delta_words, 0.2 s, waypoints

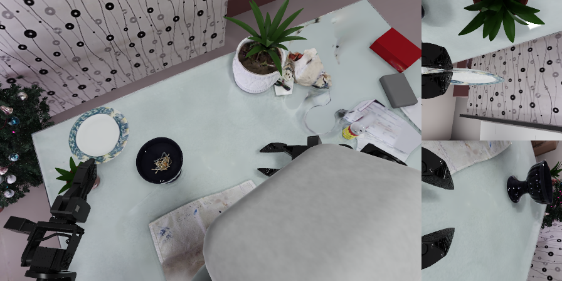R 174 802 189, -84 53 12, 20 8 98, 62. L -342 664 149, 9 30 95, 2 -95 30, 3. Camera 858, 0 95 31, 100 0 0

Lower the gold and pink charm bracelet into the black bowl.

R right 55 down 11 near 23 tipaway 1 ccw 1 tipright 5 open 1 L close 3
